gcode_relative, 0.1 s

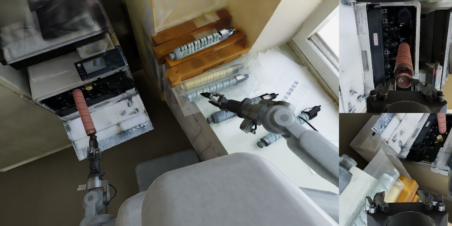R 393 -244 138, 67 45 -59, 29 57 77, 76. L 385 321 7, 100 -5 -1, 1 0 100, 34. Camera 113 3 839, 34 -9 -94, -26 -97 0

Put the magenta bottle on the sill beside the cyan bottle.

T1 G91 G1 X3.4 Y15.4 Z-0.6 A1.0 B-0.8 C1.7 S76.4
T2 G91 G1 X-10.4 Y-7.7 Z-0.2 A0.0 B-0.2 C0.8 S0.0
